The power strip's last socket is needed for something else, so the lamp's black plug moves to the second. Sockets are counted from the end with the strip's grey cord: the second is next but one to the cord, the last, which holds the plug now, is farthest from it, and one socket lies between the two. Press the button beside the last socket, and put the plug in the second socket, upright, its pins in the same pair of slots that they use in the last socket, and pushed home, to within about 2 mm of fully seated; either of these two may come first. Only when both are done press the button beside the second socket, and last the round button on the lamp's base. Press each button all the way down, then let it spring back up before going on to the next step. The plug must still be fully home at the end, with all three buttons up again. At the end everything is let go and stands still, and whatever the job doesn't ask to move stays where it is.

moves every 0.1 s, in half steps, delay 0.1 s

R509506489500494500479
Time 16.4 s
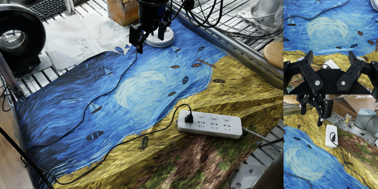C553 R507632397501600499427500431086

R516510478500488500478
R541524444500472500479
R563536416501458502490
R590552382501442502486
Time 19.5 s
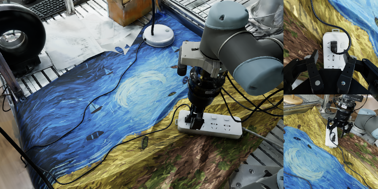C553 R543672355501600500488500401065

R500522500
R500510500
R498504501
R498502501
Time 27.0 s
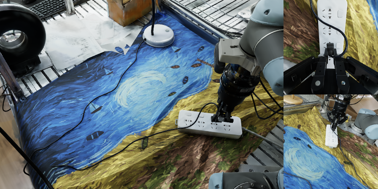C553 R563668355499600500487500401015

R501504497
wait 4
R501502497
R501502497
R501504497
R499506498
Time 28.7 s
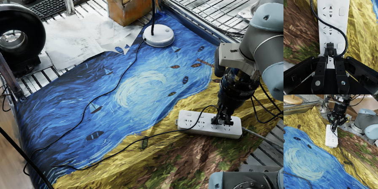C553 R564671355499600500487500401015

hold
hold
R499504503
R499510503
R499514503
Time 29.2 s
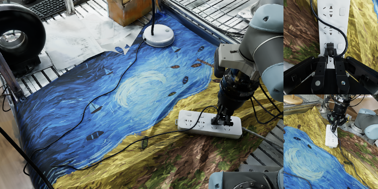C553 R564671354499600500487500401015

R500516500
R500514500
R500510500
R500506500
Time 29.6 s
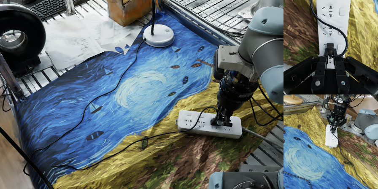C553 R564673355499600501487500401015

hold
hold
hold
R500502500
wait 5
R499500498500500500540
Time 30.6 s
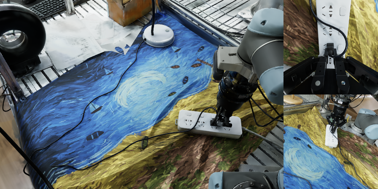C553 R564673355499600500487500401015

R499500498500500500540
R499500498500500500540
R499500496500500500540
R496500493500500500540
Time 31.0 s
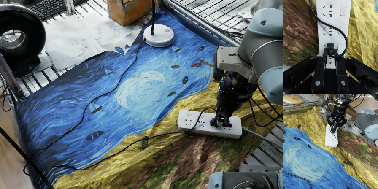C553 R564674355499600500487500401034

R494502489500500500531
R494508487500500500516
R493512485500500500510
R494516489500500500508
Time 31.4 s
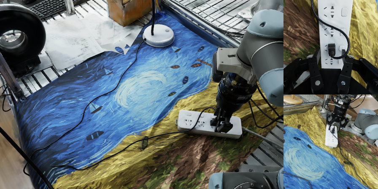C553 R563674353499600500487500401063

R496518495
R497516497
R499514498
R500512500
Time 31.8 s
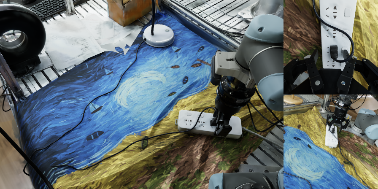C553 R563676353499600500487500401065

R500510500
R500508500
R500504500
hold
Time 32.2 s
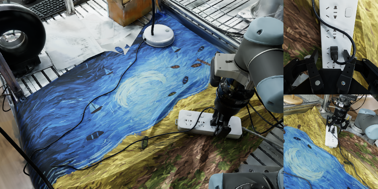C553 R563677353499600501487500401065

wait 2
R500486500
R500470500
R500422500
R499378503
R489356544
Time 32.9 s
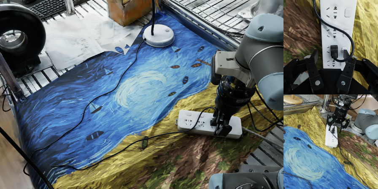C553 R563672353499600500487500401065

R477346583
R463386636500500500460
R452428680500500500460
R442468709500500500460
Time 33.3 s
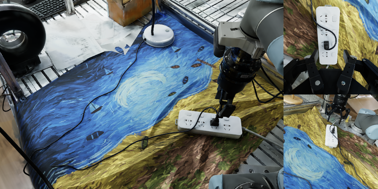C553 R560656363499600500487500401065

R438494727
R435508736500500500460
R434514741500500500460
R433516743500500500472
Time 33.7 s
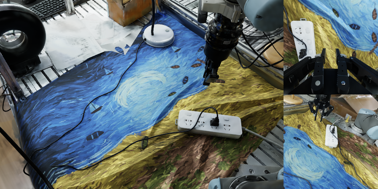C553 R552655391499600500487500401025

R433518743500500500475
R433520743500500500479
R432520741500500500491
R432522741
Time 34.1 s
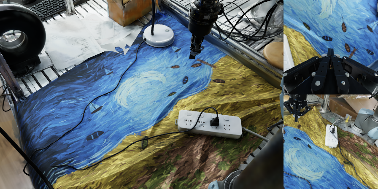C553 R544657423499600500487500401000

R434524741
R435538736
R436552734
R440570715
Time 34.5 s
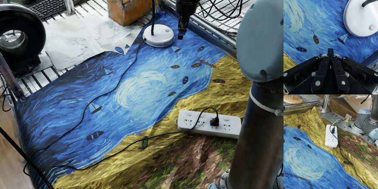C553 R536661452500600500487500401000

R444582700
R455576658
R464564621
R478544579
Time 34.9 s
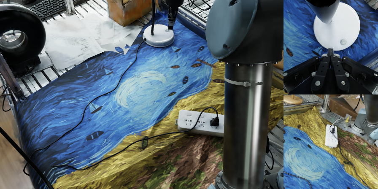C553 R531669471500600500487500401000

R486528547
R493516523
R496508512
R497504505
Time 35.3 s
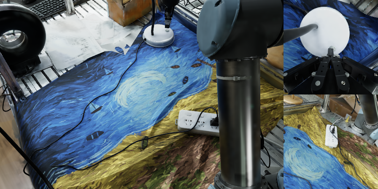C553 R529672477500600500487500401000

hold
hold
hold
hold
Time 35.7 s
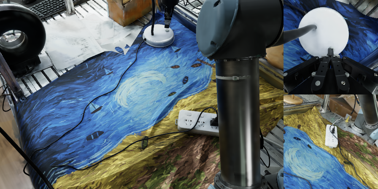C553 R529672477499600500487500401000

hold
R504504499
R509510497
R512518498
R514522498
R513520500
R508516499
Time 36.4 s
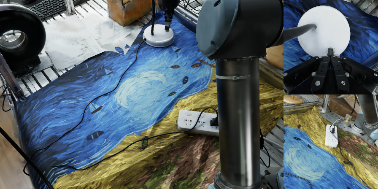C553 R530675477499600499487499401000

R506512500
R504508501
R504504501
R504502501
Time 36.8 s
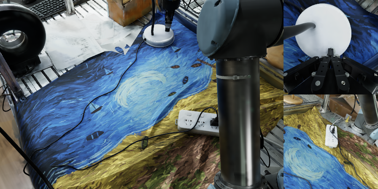C553 R530677477499600500487500401000

R504502501
R504502501
R504502501
R504502501
R504502501
R504502501
R504486499
R504470499
R516430486500500500540
R527392474500500500540
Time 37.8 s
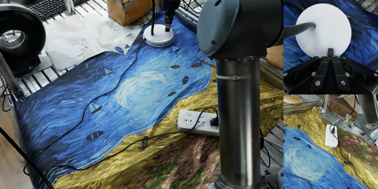C553 R530675476499600499487499401000

R550380446502500499540
R569378422502500499540
R569402421502500499540
R566426426500500500540
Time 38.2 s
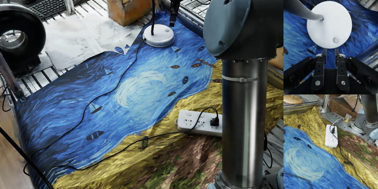C553 R537660469499600500487500401039

R548452446500500500540
R531470467500500500540
R519484481500500500540
R510490491500500500531
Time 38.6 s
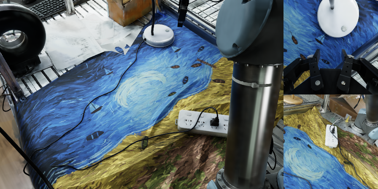C553 R541656464499600500487500401070

R507494496500500500516
R503496497500500500508
R504496499
hold
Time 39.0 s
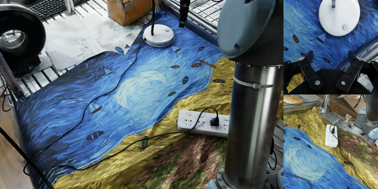C553 R542656463499600500487500401086

hold
hold
hold
hold
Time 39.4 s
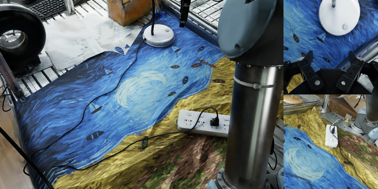C553 R542655463499600500487500401086

hold
hold
hold
hold
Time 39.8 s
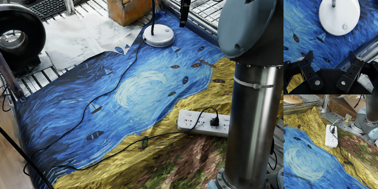C553 R542655463499600500487500401086

hold
hold
hold
hold
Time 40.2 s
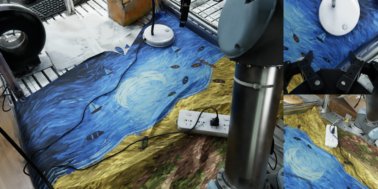C553 R542655463499600500487500401086

hold
hold
hold
hold
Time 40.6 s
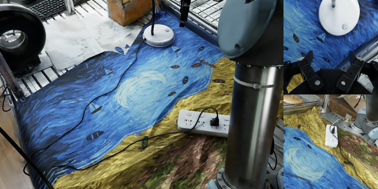C553 R542655463499600500487500401086

done
